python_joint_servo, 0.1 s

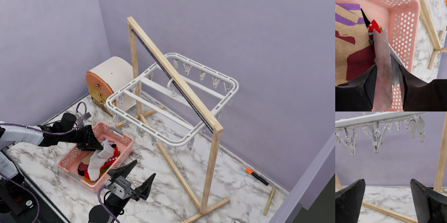R joints 35 41 44 22 28 -8, 278 -207 431, 93 9 36, 12 -99 -7, 70. L joints -10 82 35 13 16 -53, 354 169 99, 73 -40 -55, 22 -63 75, 34. Camera -86 -638 1371, 48 43 -76, 67 -74 0
right.servo_j([0.613, 0.723, 0.765, 0.387, 0.493, -0.139])
right.gripper.move(0.070)
left.servo_j([-0.181, 1.433, 0.612, 0.224, 0.275, -0.932])
left.gripper.move(0.034)

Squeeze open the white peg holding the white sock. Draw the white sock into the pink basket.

left.servo_j([-0.170, 1.460, 0.611, 0.245, 0.283, -0.940])
left.gripper.move(0.035)
